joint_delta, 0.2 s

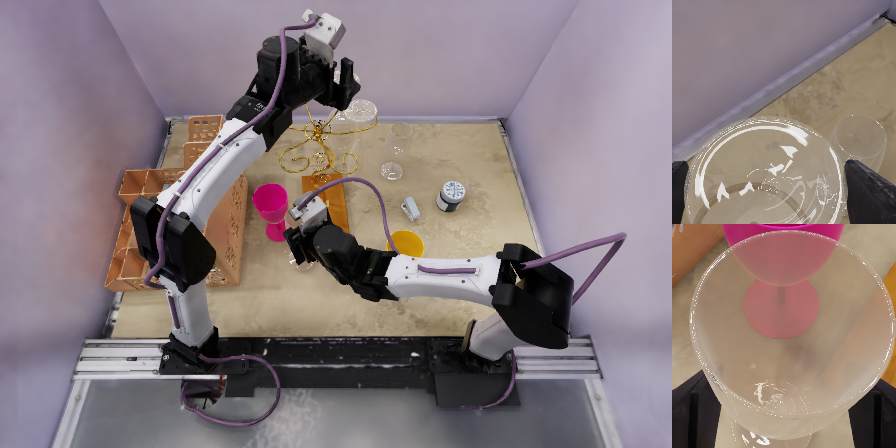R joints 66 92 52 21 26 7, 250 88 169, 74 60 -30, 63 -77 2, 55. L joints -28 111 113 -9 12 2, 508 -8 375, 75 -65 -13, -65 -76 0, 70. Camera -112 11 859, 48 -1 -88, 0 -100 0

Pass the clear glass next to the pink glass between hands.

R500468568425491496486 L524510525503525502484
